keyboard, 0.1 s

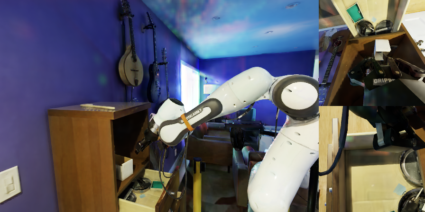R -115 330 796, -55 77 33, -51 0 -86, 36. Camera 699, 0 12 99, 100 3 0

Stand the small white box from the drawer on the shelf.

esc
